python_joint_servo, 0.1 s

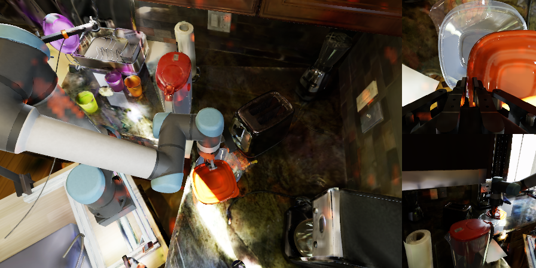R joints -215 -95 129 -124 -90 -22, 391 -112 134, 0 1 -100, -24 -97 -1, 9. Camera 195 -385 962, 25 41 -88, 85 -53 0
arm.servo_j([-3.756, -1.662, 2.257, -2.160, -1.569, -0.376])
arm.gripper.move(0.009)

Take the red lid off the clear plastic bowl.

arm.servo_j([-3.881, -1.764, 2.315, -2.125, -1.568, -0.581])
arm.gripper.move(0.000)
